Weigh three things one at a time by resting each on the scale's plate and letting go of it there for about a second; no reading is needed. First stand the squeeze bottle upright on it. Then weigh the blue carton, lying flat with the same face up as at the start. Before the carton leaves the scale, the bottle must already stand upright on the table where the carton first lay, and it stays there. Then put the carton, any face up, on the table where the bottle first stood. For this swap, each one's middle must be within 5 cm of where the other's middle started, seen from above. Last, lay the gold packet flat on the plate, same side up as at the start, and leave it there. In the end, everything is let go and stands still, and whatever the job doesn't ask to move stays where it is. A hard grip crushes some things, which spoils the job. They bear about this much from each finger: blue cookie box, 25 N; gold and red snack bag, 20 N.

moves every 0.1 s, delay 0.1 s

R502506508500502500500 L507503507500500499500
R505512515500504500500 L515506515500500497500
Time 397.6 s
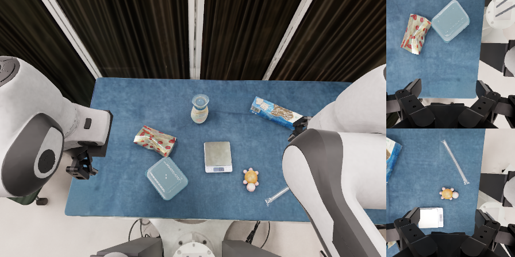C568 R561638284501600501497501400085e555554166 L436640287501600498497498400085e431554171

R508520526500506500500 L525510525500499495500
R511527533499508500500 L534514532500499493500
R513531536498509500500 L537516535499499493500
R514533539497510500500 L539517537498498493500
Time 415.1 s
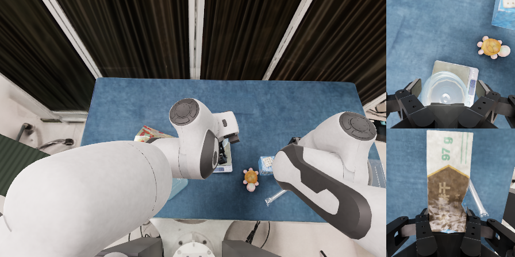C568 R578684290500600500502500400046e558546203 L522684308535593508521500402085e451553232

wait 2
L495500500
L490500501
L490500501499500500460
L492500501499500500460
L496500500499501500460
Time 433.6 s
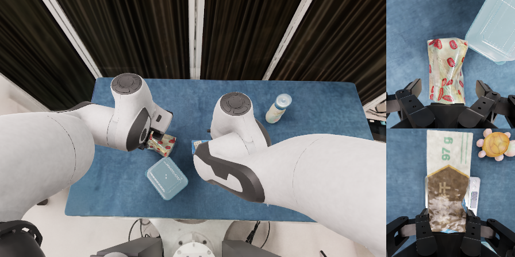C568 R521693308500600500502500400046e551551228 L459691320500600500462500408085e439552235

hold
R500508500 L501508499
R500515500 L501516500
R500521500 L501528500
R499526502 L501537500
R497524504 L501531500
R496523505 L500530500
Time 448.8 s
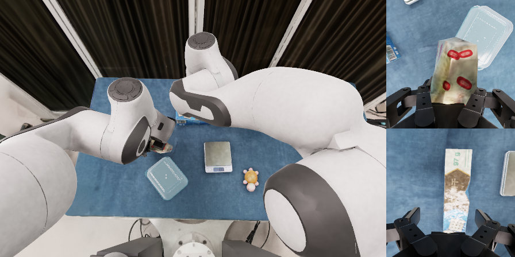C568 R504689352502600502502502400085e545569256 L462680309500600500462500408042e437547219

R499495490497500502500
R499495490498499502500
R500495492
R501496493
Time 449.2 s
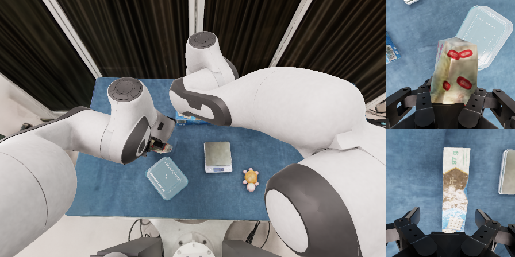C568 R504689351501600501501501400085e545568256 L462680309500600500462500408042e437547219

R502497494
R502499496
R501500498
hold
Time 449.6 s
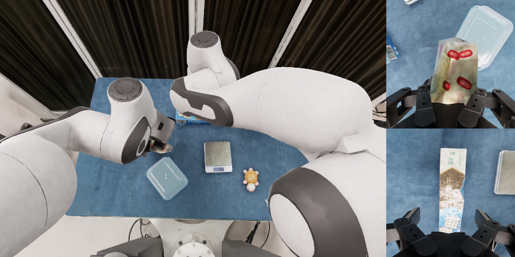C568 R504687349500600500502500400085e546567254 L462680309500600500462500408042e437547219

hold
R499501502
R499501502
R499501502
R499501502
R499501502
R499501502
R499501502
R499501502
R499501502
R499501502
R499501502
R499501502
R499501502
R499501501
hold
R502492502 L511499499502499499500
R505483503 L521499499503498499500
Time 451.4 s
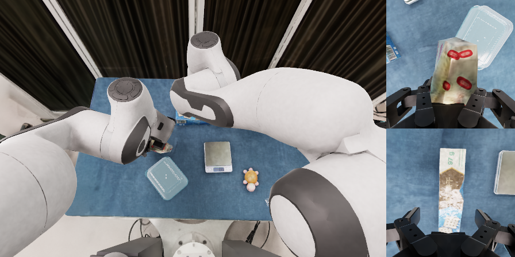C568 R504687349500600500502500400085e546567254 L462680309500600500462500408042e437547219

R509470504 L536500498506497498500
R513459504 L549500498508495498500
R515453502 L553501497509495498500
R520451501 L554502495509495498500
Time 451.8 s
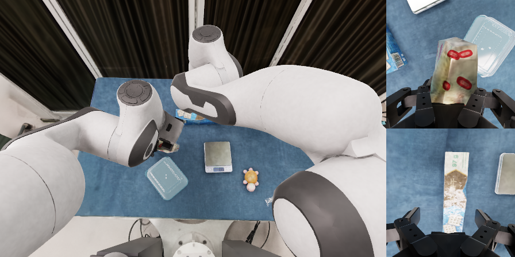C568 R505682352500600502502502400085e547565252 L470679310501600504463504407042e438547219

R522451501 L552504495510495498500
R525453501497500500500 L552505496510494498500
R520465499497500500500 L539506497508495498500
R524471501497500500500 L540507497507495498500
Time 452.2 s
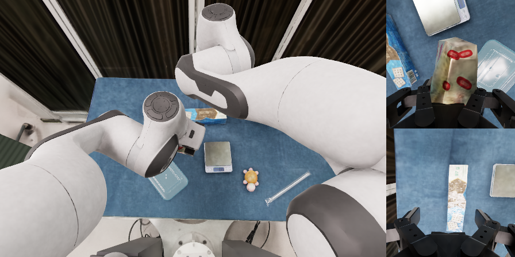C568 R511669354500600503502503400085e549562248 L485679308502599512466512407042e440548218

R529475503497500500500 L542507498508495498500
R534474505497500500500 L549506499509495497500
R529479504 L543506498507496497500
R533482506 L546506498506496497500
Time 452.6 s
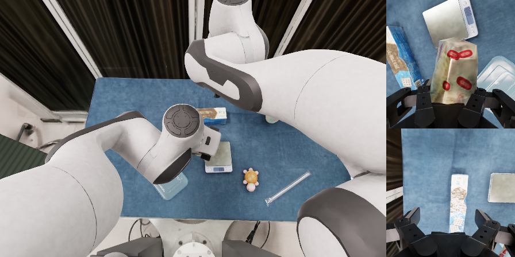C568 R518662356500600502502502400085e551560247 L495679308503598520469520407042e442548220

R537485507 L548506499507495497500
R540488508497499499500 L552507500508495496500
R544490510497500500500 L555515499508495496500
R545492511 L556523498508495495500
